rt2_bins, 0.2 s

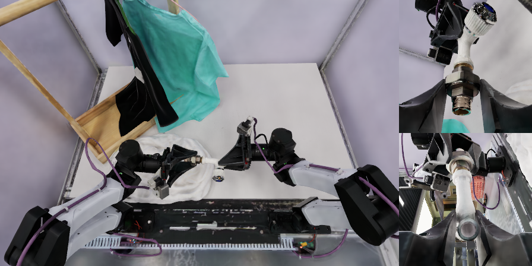R 157 -35 190, 3 100 -6, 0 -6 -100, 23. L 164 59 194, -8 -100 -3, -50 6 -87, 40. Camera -110 13 856, 49 3 -87, 1 -100 -3

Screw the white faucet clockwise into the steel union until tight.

0 129 128 128 127 125 127 118 128 127 129 128 128 127 255
